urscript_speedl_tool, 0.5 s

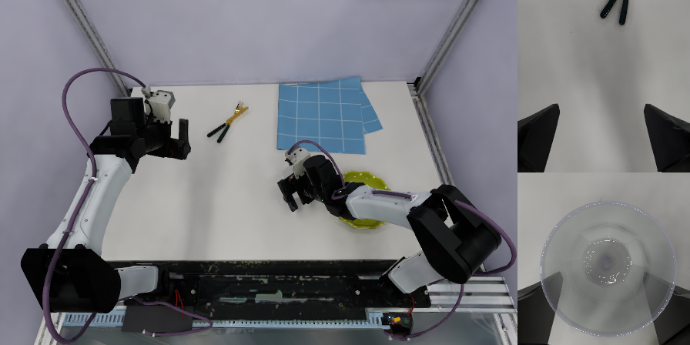R 91 820 408, -45 67 59, 79 0 61, 89. L -260 656 469, 19 68 71, 97 -1 -25, 89. Camera 860, -3 87 50, 100 3 0

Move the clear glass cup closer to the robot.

speedl(in_tool([0.000, 0.001, 0.004, 0.00, -0.02, 0.00]), a=5) # right
rq_move(57) # right
speedl(in_tool([0.000, 0.000, 0.000, 0.00, 0.00, 0.00]), a=5) # left
rq_move(0) # left
